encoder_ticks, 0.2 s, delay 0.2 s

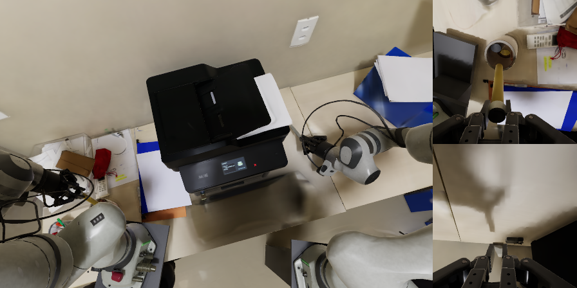R joints -46 55 30 -125 123 151 -14, 527 -327 96, 62 49 -61, -61 79 1, 15. L joints 50 -12 8 -165 -5 135 -47, 153 549 285, -8 -30 -95, 95 28 -17, 25. Camera 75 -13 1127, 35 9 -93, 11 -99 -5
1524,2678,2390,630,3451,3762,1893,15,2620,1911,2143,166,1991,3586,1519,25

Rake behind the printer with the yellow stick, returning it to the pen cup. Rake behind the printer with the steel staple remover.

1562,2748,2355,691,3455,3745,1875,0,2613,1995,2138,170,1977,3656,1523,0
